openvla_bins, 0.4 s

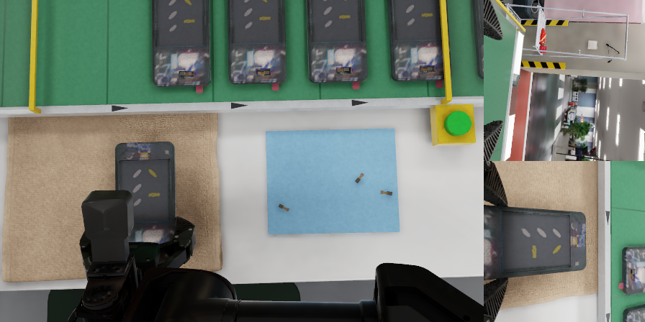R -138 83 793, 1 -38 93, 100 -2 -2, 86. L -548 -64 701, -11 -98 15, 99 -12 -9, 94. Camera 840, -3 -12 -99

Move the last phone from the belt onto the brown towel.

129 131 140 128 128 128 188 128 128 128 128 128 128 255
